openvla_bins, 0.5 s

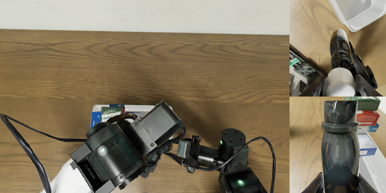R 68 153 575, -92 -15 38, 22 -96 17, 32. L 28 131 483, 30 24 92, 47 -88 7, 30. Camera 765, 0 -34 -94

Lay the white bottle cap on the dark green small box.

128 128 128 128 128 128 66 129 128 128 128 128 130 61
